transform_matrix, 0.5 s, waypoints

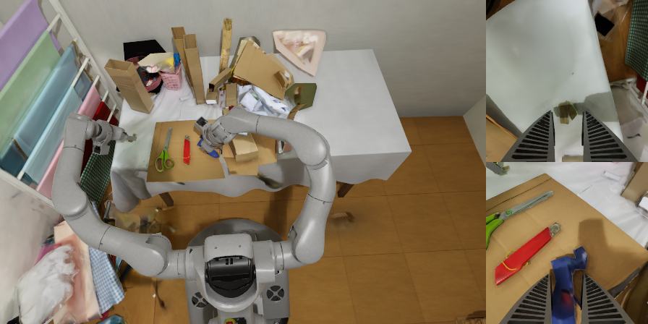R 536 89 58, 37 28 -89, 68 -73 6, 46. L 633 456 23, 43 -19 -88, 40 91 0, 45. Camera -147 -30 1165, 47 -3 -88, -8 -100 -1
right matrix: 0.629 0.683 0.371 0.536 0.626 -0.728 0.278 0.089 0.460 0.057 -0.886 0.058; gripper: 0.046
left matrix: -0.809 0.403 0.428 0.633 0.354 0.915 -0.193 0.456 -0.469 -0.004 -0.883 0.023; gripper: 0.045

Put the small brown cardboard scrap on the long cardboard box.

right matrix: 0.630 0.683 0.369 0.536 0.626 -0.728 0.278 0.089 0.459 0.056 -0.887 0.058; gripper: 0.009
left matrix: -0.809 0.403 0.428 0.632 0.353 0.915 -0.195 0.456 -0.470 -0.007 -0.883 0.016
